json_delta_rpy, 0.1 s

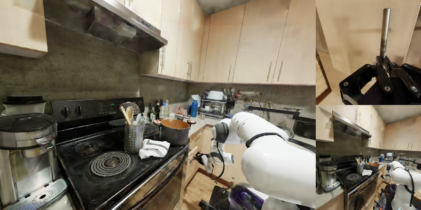R 662 412 297, 20 85 -48, 2 49 87, 13. Camera -376 149 967, 80 58 -17, 59 -80 6

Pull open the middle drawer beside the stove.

{"arm": {"position": {"x": -0.5, "y": -7.1, "z": 0.0}, "grip": 0.00}}
